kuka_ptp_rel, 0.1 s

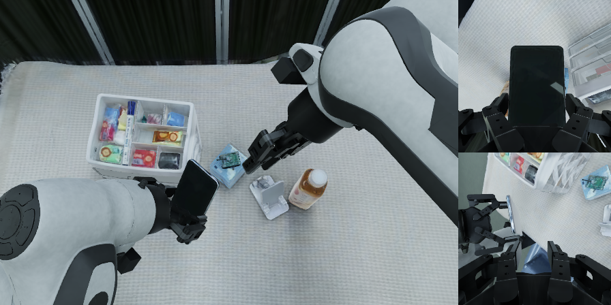R joints 33 -21 -21 -134 29 102 -70, 360 -52 365, -30 52 -80, 41 -69 -60, 35. L joints -25 -53 0 -176 -24 144 164, 299 76 271, 26 -38 -89, 63 76 -14, 74. Camera 173 -5 884, 36 1 -93, 6 -100 1

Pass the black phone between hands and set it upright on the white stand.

R: GRIP(35.1)
L: PTP_REL {A1 -3.99, A2 1.30, A3 4.00, A4 0.37, A5 4.72, A6 2.42, A7 -0.01}
L: GRIP(33.8)
